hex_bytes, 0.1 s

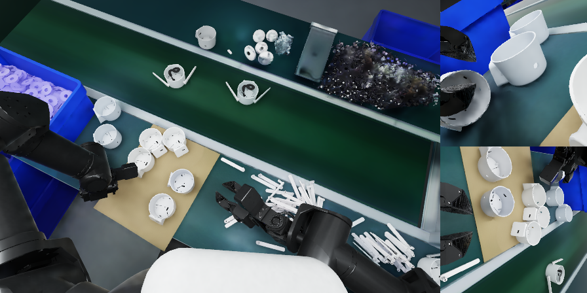R 5 744 107, -57 67 48, 65 0 76, 26. L -493 828 267, -51 56 66, -11 71 -69, 33. Camera 897, 0 95 32, 100 0 0

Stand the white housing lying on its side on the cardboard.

800800800800800800B7D7EB7F5832800800800A37
